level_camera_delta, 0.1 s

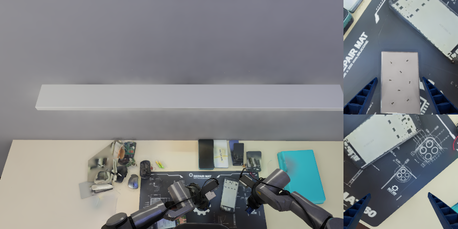R 356 1289 256, 0 100 0, 72 0 70, 101. L 130 1350 297, 42 87 26, 52 0 -85, 74. Camera 1362, -2 87 49, 100 2 0

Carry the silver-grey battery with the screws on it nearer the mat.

R500500500500500500500 L502488501500500500501
